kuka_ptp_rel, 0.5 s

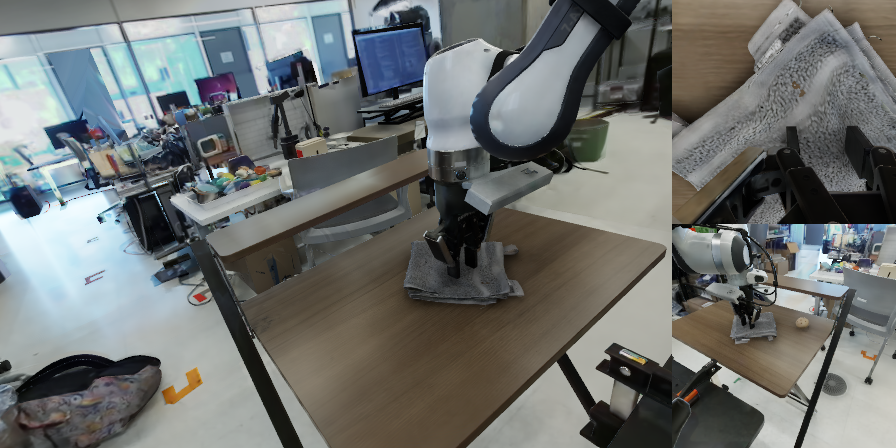R joints -25 53 27 -105 -42 148 30, 618 33 28, 1 1 -100, 1 100 1, 40. Camera 260 435 381, 82 -41 -40, -52 -83 -20

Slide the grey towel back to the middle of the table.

PTP_REL {A1 0.02, A2 0.09, A3 -0.05, A4 0.07, A5 -0.02, A6 0.04, A7 -0.01}
GRIP(40.1)
